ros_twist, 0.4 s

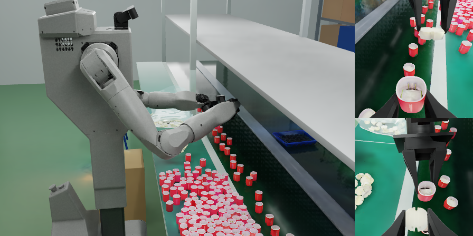R 586 100 182, -13 80 -58, 99 16 1, 25. L 594 167 123, 21 -90 -38, -97 -22 0, 29. Camera 128 -1744 876, 12 93 -34, 99 -13 0

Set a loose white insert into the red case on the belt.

right_twist: {linear: {x: 0.026, y: 0.013, z: -0.003}, angular: {x: 0.00, y: 0.00, z: -0.01}}
right_gripper: {position: 0.021}
left_twist: {linear: {x: 0.000, y: 0.000, z: 0.000}, angular: {x: 0.00, y: 0.00, z: 0.00}}
left_gripper: {position: 0.018}
